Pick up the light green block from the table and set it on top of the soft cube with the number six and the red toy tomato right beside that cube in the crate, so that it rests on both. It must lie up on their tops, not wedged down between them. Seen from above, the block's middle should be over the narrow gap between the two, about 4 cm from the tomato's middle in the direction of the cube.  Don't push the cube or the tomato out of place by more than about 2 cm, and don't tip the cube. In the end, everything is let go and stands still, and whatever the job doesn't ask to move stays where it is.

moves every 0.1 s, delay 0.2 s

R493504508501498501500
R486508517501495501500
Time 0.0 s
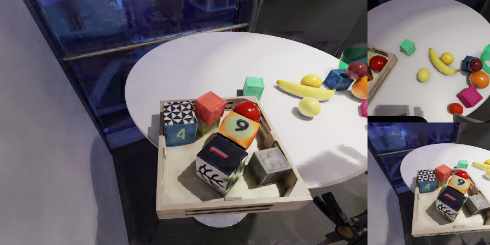C546 R613533315469567567591500542073

R472518533502488503500
R460529546502481504500
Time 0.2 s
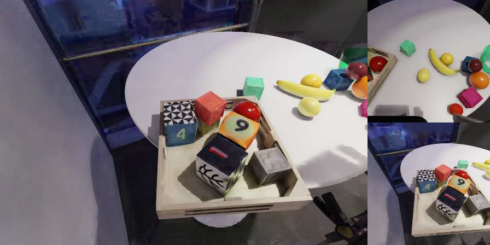C546 R612532316469565569591500542073

R450537555504473507500
R447537558507468509500
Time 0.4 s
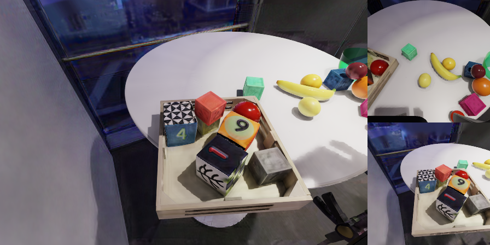C546 R607536322463565567588501548073

R448535558509465511500
R447533556510463511500
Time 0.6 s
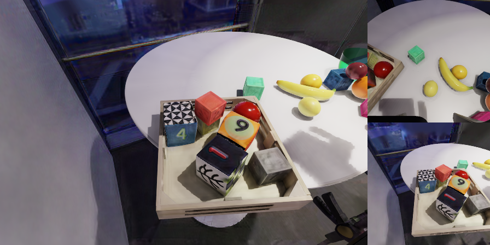C546 R600543331453563562581503559073

R446531554511462512500
R446528553513461513500
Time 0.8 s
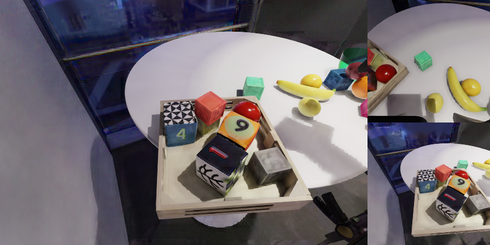C546 R593550340441560554571506571073

R450529549512463513500
R454532546511466512500
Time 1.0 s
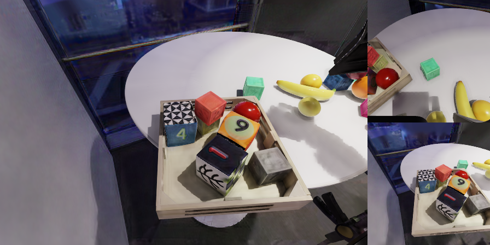C546 R585555349429554545557506582073

R462531536508472509500
R469530528506478507500
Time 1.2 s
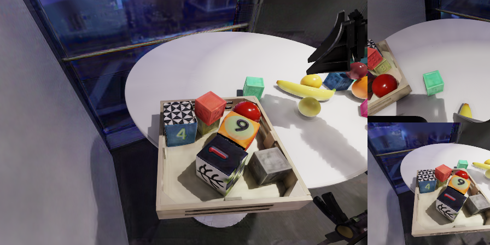C546 R578560358419547536543504590073

R479524517503484505500
R485522510501488503500
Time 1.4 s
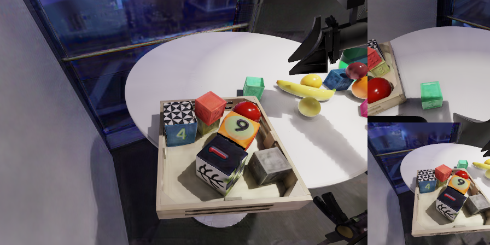C546 R572563365414542529532501595073

R492520501498492502500
R497520496496495500500
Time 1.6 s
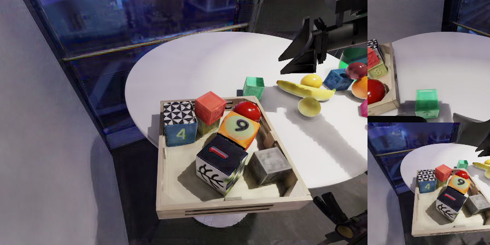C546 R569564368412539526527498596073

R499522493494496499500
R500522494494497499500
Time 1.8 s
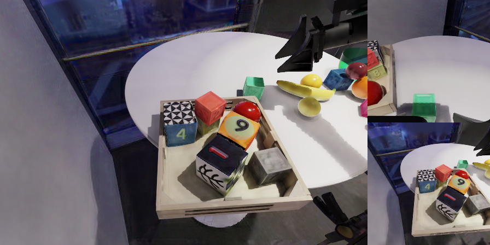C546 R568563369411537525525497597073

R500523494494497499500
R500523494494497499500
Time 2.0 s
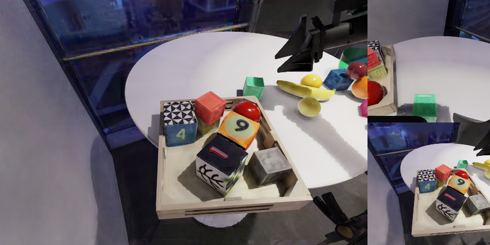C546 R568563369410537524525497597073

R501522495494498499500
R502516496495499499500
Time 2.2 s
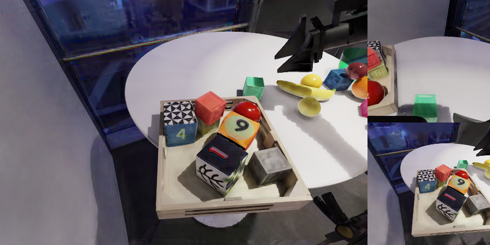C546 R568565368410537523524498597073

R502508497497500499500
R502502498
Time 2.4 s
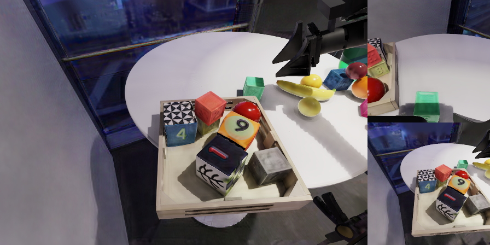C546 R568568367410538521523500597073

hold
hold
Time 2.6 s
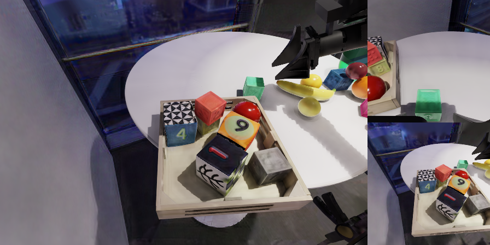C546 R568569367410539520522501597073

hold
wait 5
R501498500
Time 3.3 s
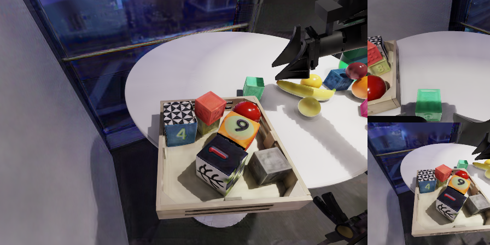C546 R568569367410539520522502597073

R501497501
R500496501
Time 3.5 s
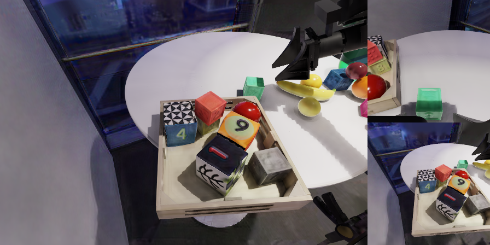C546 R568570367410539520522502597073

R500496501
R492497502
R485498504
R474503508
R465509512
R462524509499502499500
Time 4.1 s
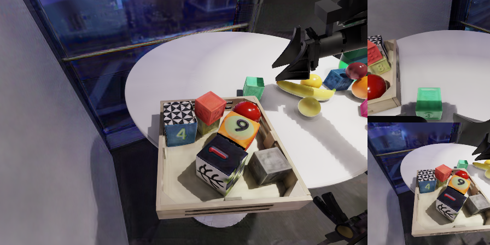C546 R568568368410538521523501597073

R466536504497502499500
R476533503497502499500
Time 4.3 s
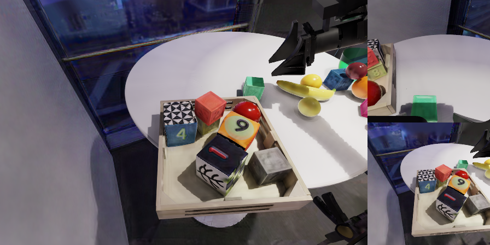C546 R563568370410538521522499597073

R484527509
R488520511502503501500
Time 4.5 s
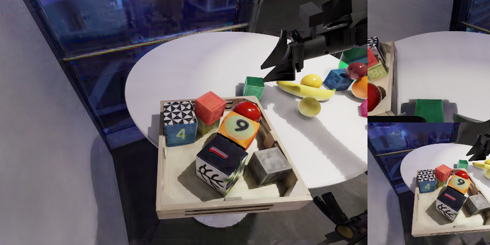C546 R559575368410540518522504598073

R489516512504503501500
R489513510504502501500
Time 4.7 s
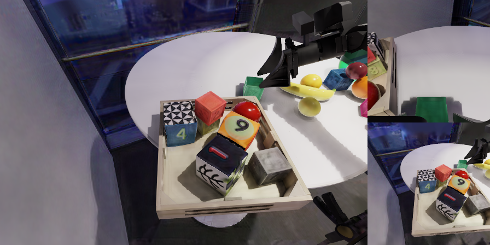C546 R559578368411541519522505597073

R490517508503502501500
R490520506
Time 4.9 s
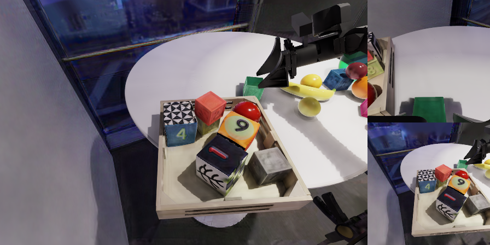C546 R559577369411540520523503597073

R490524504
R491525503
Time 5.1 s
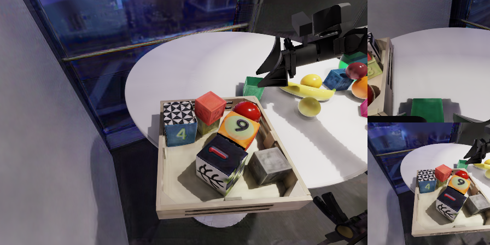C546 R558577370410539521523502597073

R491526503
R491525503
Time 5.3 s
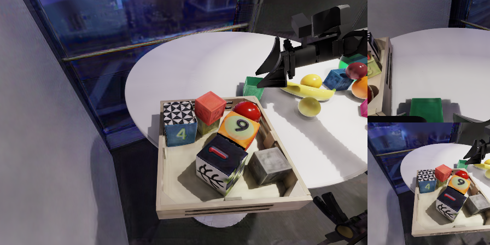C546 R558579370410539521523502597073

R491522503
R491519503
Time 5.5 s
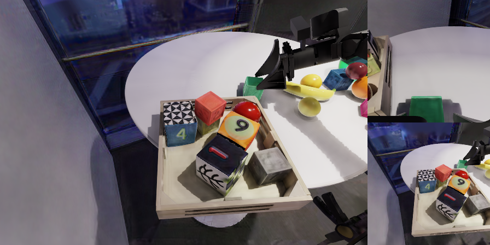C546 R558580370410539521523502597073

R491516503
R491516503
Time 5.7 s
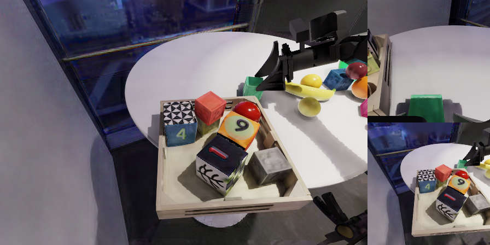C546 R558581370410539521523502597073

R491516503
R491516503
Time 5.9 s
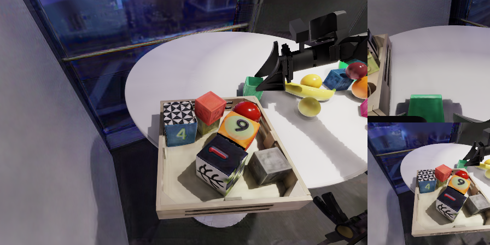C546 R558581370410539521523502597073

R492514501
R493508500
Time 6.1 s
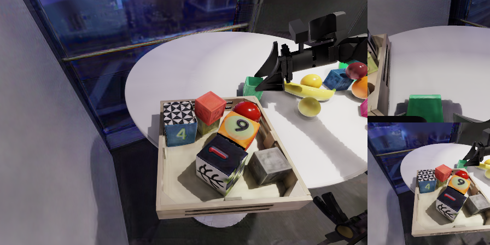C546 R558583371411539522524502597073

R495500500
R498495502
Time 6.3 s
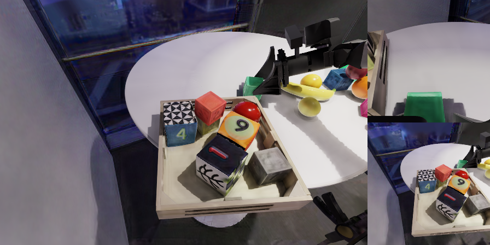C546 R557586370411540521524503597073

R501496502
R502497501
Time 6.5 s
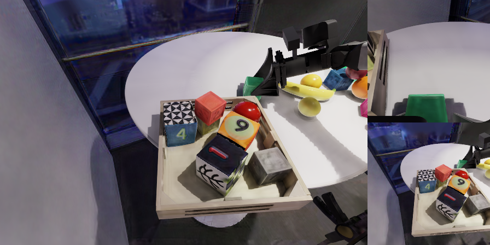C546 R556586370411539522524502597073

R502498501
R502498501
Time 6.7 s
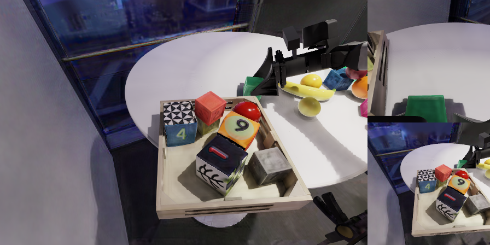C546 R556586371411539522524502597073

R502498501
R502498501
R501498500
R501498500
R501498500
R500498500
R500498499
R500498499
R500498500
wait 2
R500498500500499500492
R500498500500499500492
R500498499500499500483
R499498499500499500483
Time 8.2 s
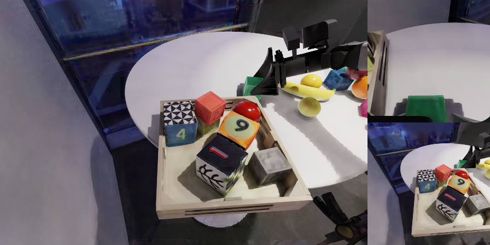C546 R556586371411539522524502597061

R500498499500499500483
R500499500500500500483
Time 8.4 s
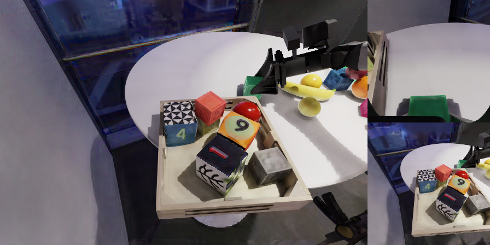C546 R556586371411539522524502597053

R500499500500500500483
R500498500500500500492
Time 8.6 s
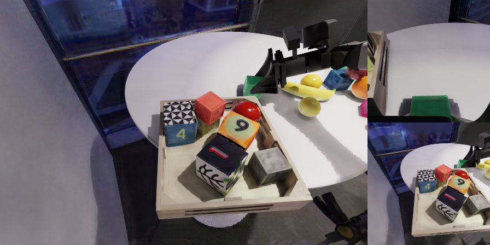C546 R556586370411539522524502597052

R500499500500500500492
R500499500500500500492
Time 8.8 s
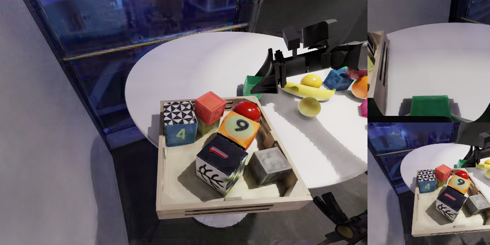C546 R556586370411539521524502597052

hold
hold
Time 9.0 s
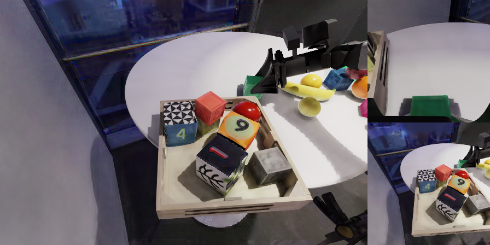C546 R556586370411540521524502597052

hold
R500489500
R499480500
R499464498
